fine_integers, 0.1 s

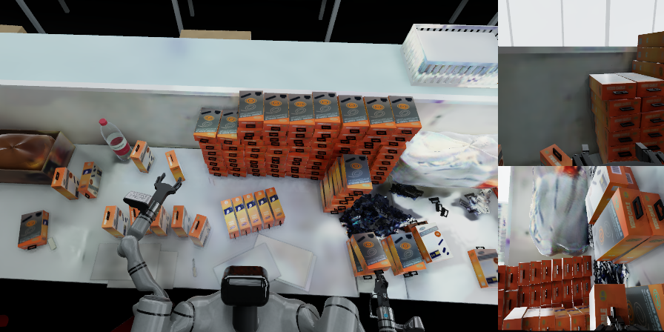R 181 -525 139, 95 -15 -26, -26 3 -97, 2. L 518 324 289, 93 -25 -26, -26 -96 0, 66. Camera -21 -10 1352, 49 1 -87, 2 -100 0
18058,-52512,13867,-13165,15257,-11731,158,51764,32428,28860,23519,-3211,18053,6560

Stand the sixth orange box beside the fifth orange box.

18331,-51551,14012,-13469,14835,-11890,0,51764,32428,28860,23520,-3211,18053,6560
